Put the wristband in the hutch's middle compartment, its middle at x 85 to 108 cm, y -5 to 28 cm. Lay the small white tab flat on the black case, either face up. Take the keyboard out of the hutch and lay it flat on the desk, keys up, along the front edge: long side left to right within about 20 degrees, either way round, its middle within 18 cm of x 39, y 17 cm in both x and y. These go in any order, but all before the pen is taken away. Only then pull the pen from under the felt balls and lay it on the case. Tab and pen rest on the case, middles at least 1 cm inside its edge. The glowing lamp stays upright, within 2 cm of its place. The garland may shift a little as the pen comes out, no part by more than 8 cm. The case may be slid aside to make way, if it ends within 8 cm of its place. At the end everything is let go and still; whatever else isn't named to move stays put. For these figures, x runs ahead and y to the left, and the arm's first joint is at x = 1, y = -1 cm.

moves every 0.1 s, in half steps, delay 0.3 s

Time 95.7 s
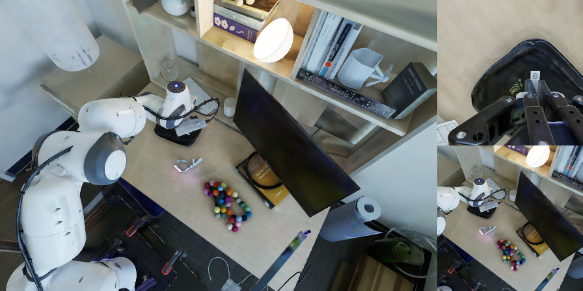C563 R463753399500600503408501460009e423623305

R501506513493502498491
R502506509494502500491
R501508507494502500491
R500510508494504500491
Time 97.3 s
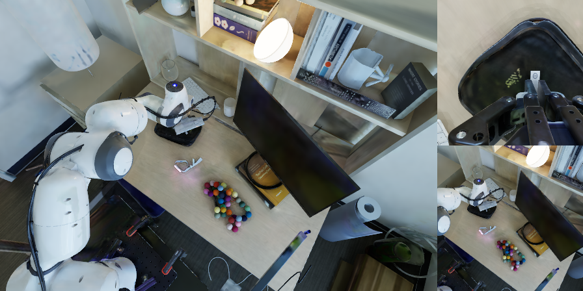C563 R460759404500600500409500459009e423631310

hold
hold
hold
hold
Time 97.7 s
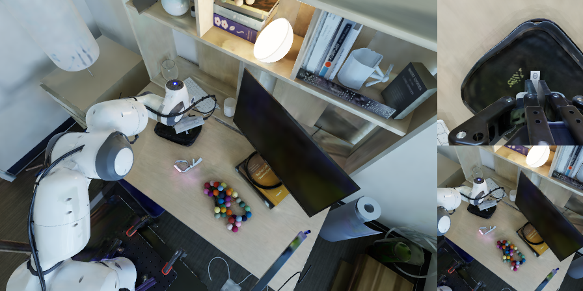C563 R461759404500600499409500460009e423631310

hold
R499496501500500500523
R499496501500500500523
R499484499500500500522
R497474494500500500513
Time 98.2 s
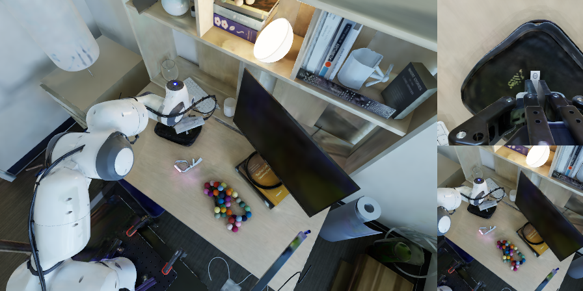C563 R461760404500600499409500460009e423632310

R494446473503496503500
R493420452504494504500
R488426419508488506500
R483442393512482510500
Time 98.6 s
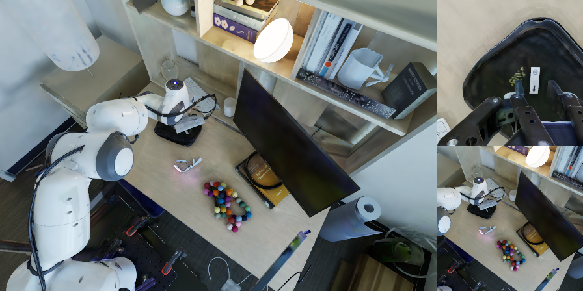C563 R461758405500600500409500459032e423629309

R480464377516478512500
R476480394516482512500
R475484393516480512500
R473482394519478512500
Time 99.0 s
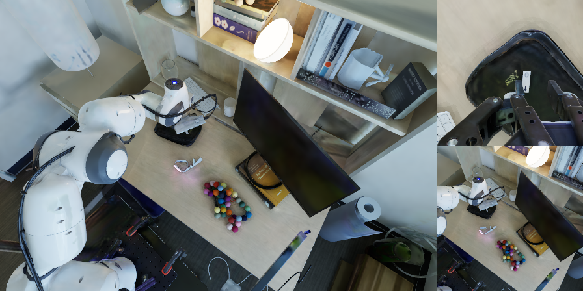C563 R461750395497600504412499453032e425619302

R472480387522478512500
R480478404518482511500
R483478399518482508500
R482476397518480508500
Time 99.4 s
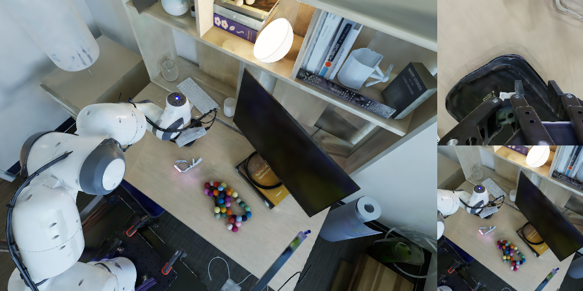C563 R459751382489599511416497445032e428611295

R479480392521480508500
R484480403518482505500
R488486410514486501500
R492492420510490499500
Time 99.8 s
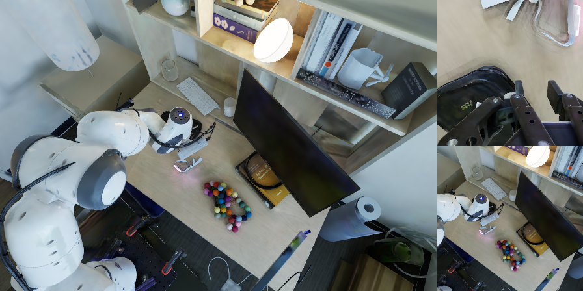C563 R456750372483597516421496439032e432605288

R490496430509492498500
R493498439509494498500
R495498445506496497500
R499496452506496497500
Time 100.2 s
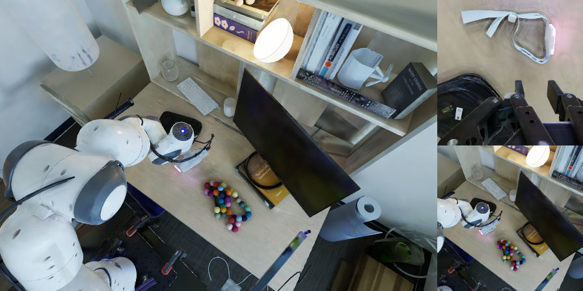C563 R455750363479596519424497435032e434602283

R500496456506496497500
R500494459507496496500
R500494459506498495500
R500496459506498495500
